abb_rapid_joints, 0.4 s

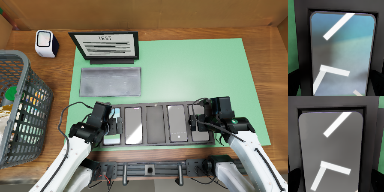R joints 2 61 30 -47 -5 1, 194 -230 54, 25 8 -97, 2 -100 -7, 95. L joints -19 61 29 -42 -1 -23, 190 182 52, 27 -8 -96, 2 -100 9, 94. Camera 66 32 791, 33 -1 -94, -3 -100 0
T_ROB_R: MoveAbsJ [2.0,60.8,30.4,-47.1,-4.5,1.2], vmax, fine, tool0;
T_ROB_R: g_MoveTo 95.1;
T_ROB_L: MoveAbsJ [-19.0,61.3,29.2,-42.3,-0.8,-23.1], vmax, fine, tool0;
T_ROB_L: g_MoveTo 94.4;

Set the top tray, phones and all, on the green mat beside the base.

T_ROB_R: MoveAbsJ [1.7,61.1,30.2,-46.7,-5.6,0.7], vmax, fine, tool0;
T_ROB_R: g_MoveTo 87.6;
T_ROB_L: MoveAbsJ [-19.2,61.3,29.2,-42.3,-1.0,-23.4], vmax, fine, tool0;
T_ROB_L: g_MoveTo 86.2;
